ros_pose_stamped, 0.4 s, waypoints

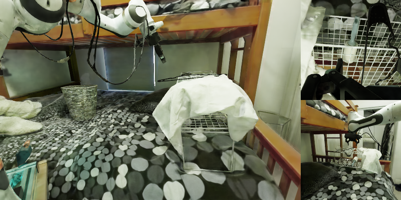R 767 199 473, 38 -22 -90, 60 80 6, 84. Camera 226 -500 514, 50 81 -29, 84 -54 -4
pose: {position: {x: 0.7665, y: 0.1994, z: 0.4726}, orientation: {x: 0.317, y: 0.921, z: -0.041, w: 0.222}}
gripper: {position: 0.0839}

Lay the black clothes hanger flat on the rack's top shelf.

pose: {position: {x: 0.7551, y: 0.1915, z: 0.4681}, orientation: {x: 0.318, y: 0.920, z: -0.054, w: 0.224}}
gripper: {position: 0.0840}
